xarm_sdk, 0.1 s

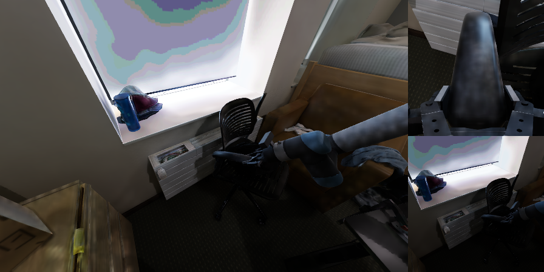R 471 577 -9, 46 43 -78, 67 -74 -2, 50. Camera 119 874 488, 74 -15 -65, -18 -98 2
arm.set_servo_cartesian([471.2, 576.9, -9.1, -178.8, -38.6, 41.2])
arm.set_gripper_position(497)

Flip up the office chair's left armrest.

arm.set_servo_cartesian([498.0, 597.6, 43.2, -178.3, -44.2, 40.4])
arm.set_gripper_position(296)
